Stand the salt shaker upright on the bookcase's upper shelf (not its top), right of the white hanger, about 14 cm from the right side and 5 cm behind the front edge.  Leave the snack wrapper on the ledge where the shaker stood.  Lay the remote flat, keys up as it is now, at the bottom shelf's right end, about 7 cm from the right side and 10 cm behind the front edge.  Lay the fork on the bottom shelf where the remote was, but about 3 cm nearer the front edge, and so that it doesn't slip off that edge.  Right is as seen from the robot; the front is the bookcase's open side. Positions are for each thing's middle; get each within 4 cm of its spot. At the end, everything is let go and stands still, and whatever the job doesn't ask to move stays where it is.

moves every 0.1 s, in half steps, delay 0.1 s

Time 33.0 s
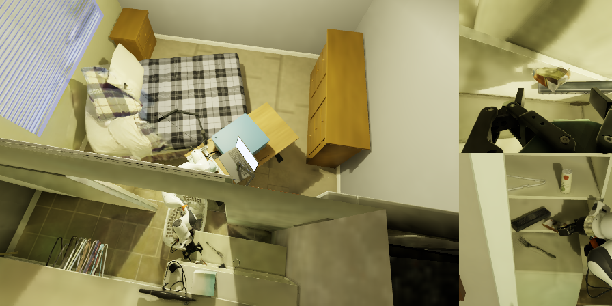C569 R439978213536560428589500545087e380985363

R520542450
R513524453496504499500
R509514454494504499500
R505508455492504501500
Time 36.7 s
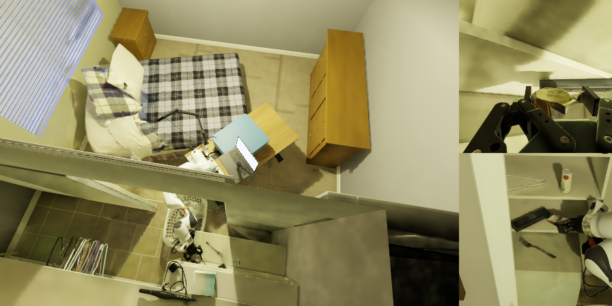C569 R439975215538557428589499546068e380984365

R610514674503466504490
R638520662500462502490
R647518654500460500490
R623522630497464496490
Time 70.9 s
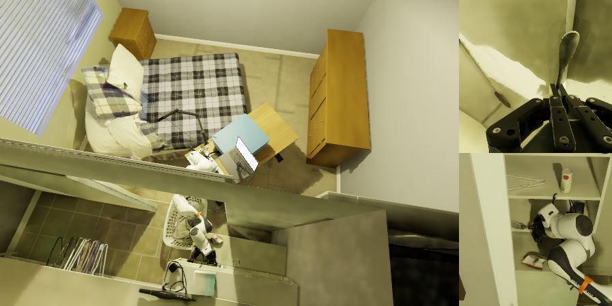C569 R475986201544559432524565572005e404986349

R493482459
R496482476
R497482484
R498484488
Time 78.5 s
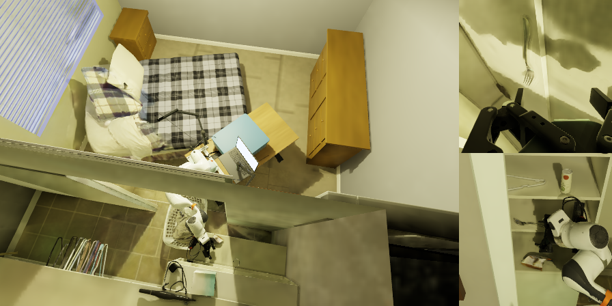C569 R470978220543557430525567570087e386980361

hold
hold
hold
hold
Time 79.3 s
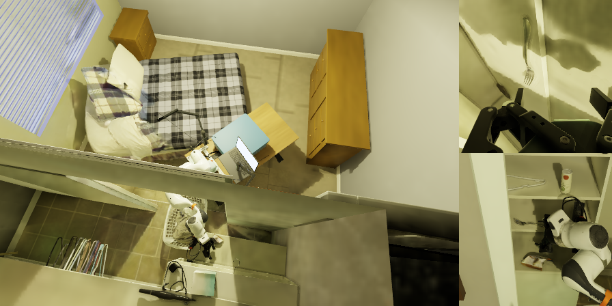C569 R470978220543557430525567570087e386981361

hold
hold
hold
hold
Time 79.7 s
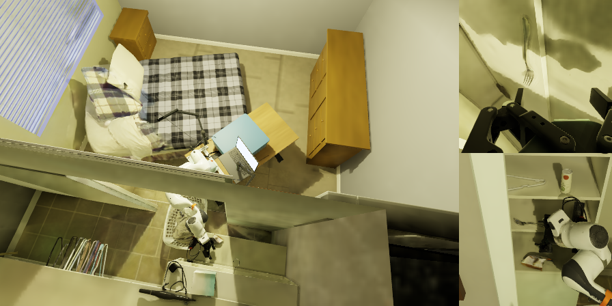C569 R470978220543557430525567570087e386981361

done
